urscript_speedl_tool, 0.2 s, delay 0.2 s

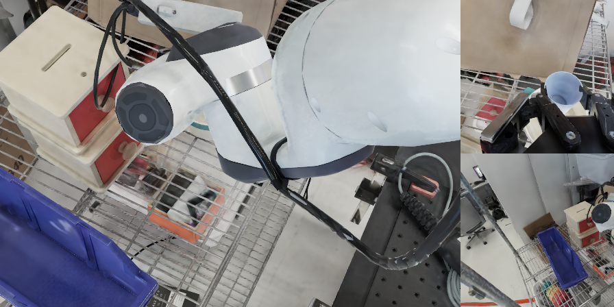R -27 727 594, 19 65 74, 97 -1 -24, 47. Camera 864, 0 87 50, 100 0 0

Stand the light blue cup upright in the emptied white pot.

speedl(in_tool([-0.113, -0.001, 0.095, 0.00, 0.00, 0.00]), a=5)
rq_move(233)
